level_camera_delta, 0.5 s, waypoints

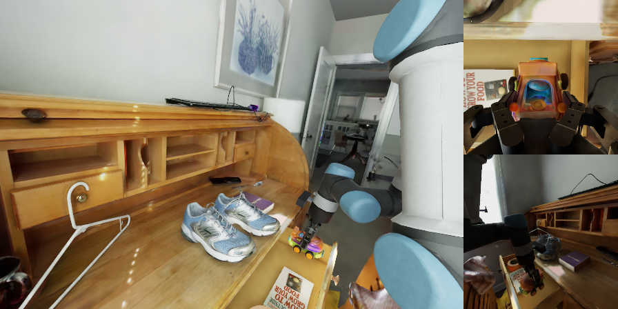R 320 443 586, -14 98 10, 59 0 81, 69. Camera 571, 2 24 97, 100 -10 0

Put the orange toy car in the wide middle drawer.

R500528500500500500460
